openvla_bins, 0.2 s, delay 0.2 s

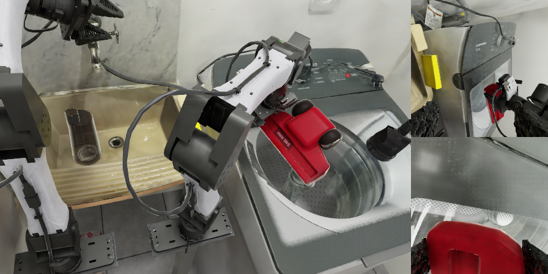R 163 -59 763, 9 36 93, 83 -55 13, 72. L -202 -243 623, 70 3 71, 63 -49 -60, 63. Camera 1253, 14 -63 -77

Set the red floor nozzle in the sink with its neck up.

128 128 127 127 128 128 83 128 128 128 128 128 128 170
